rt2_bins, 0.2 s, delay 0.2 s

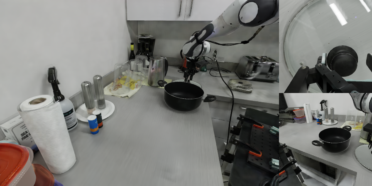R 597 -396 57, -2 0 -100, 16 99 0, 70. Camera 254 646 492, 56 -68 -48, -77 -64 1

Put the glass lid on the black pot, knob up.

0 128 128 128 128 128 128 52
